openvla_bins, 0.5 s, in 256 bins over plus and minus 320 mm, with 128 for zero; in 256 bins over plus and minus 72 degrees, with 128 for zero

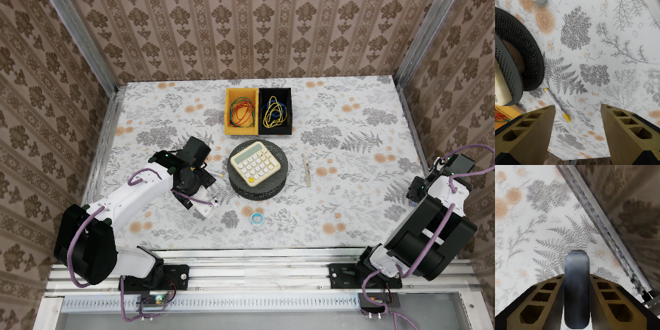R 528 99 953, 22 20 95, 83 48 -29, 25. L -144 84 942, 15 34 93, -68 72 -15, 62. Camera 952, -3 -49 -87

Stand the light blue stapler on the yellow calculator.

69 109 128 133 107 88 14 128 128 128 128 128 128 170
